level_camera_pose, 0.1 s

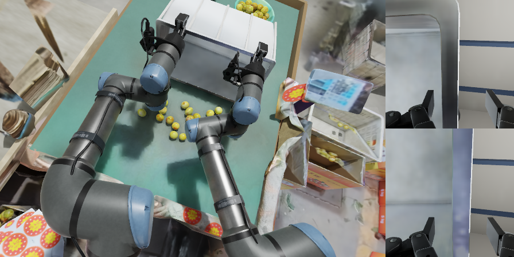R 338 565 535, 31 18 93, 1 -98 19, 62. L 65 565 619, 30 17 94, 2 -98 17, 61. Camera 858, 15 92 35, 99 -16 0
R585641384531518593501402519062 L516641405530517594502402517061

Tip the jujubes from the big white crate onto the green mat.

R581638374531519593502402519062 L512639395530518594502402518062
